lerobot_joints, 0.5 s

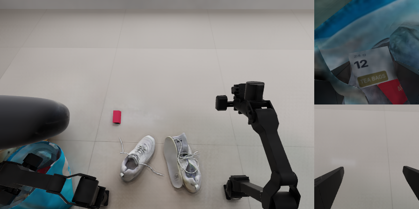R joints -1 71 74 -43 -1 -1, 358 -313 285, 77 0 -64, 0 -100 0, 86. L joints 77 73 61 -50 3 10, 76 607 163, 15 44 -89, 92 -39 -4, 56. Camera -87 34 954, 54 -1 -84, -4 -100 -2
{"right_j1.pos": -0.6, "right_j2.pos": 70.5, "right_j3.pos": 73.9, "right_j4.pos": -43.1, "right_j5.pos": -0.6, "right_j6.pos": -0.7, "right_grip.pos": 100, "left_j1.pos": 77.3, "left_j2.pos": 73.3, "left_j3.pos": 60.9, "left_j4.pos": -50.1, "left_j5.pos": 3.2, "left_j6.pos": 10.3, "left_grip.pos": 65}

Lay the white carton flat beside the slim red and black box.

{"right_j1.pos": -0.6, "right_j2.pos": 70.5, "right_j3.pos": 73.9, "right_j4.pos": -43.1, "right_j5.pos": -0.6, "right_j6.pos": -0.7, "right_grip.pos": 100, "left_j1.pos": 77.6, "left_j2.pos": 69.7, "left_j3.pos": 62.6, "left_j4.pos": -53.6, "left_j5.pos": 3.1, "left_j6.pos": 10.7, "left_grip.pos": 58}
